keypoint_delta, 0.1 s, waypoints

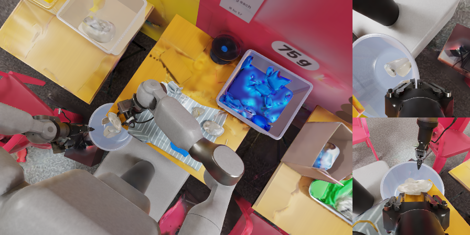R -263 956 49, -57 78 -28, -45 0 90, 40. L -427 1054 8, 26 96 3, -96 26 -13, 4. Camera 972, 0 100 6, 100 0 0

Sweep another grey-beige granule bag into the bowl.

R485501488488493499490492510 L500500501505499500496501499
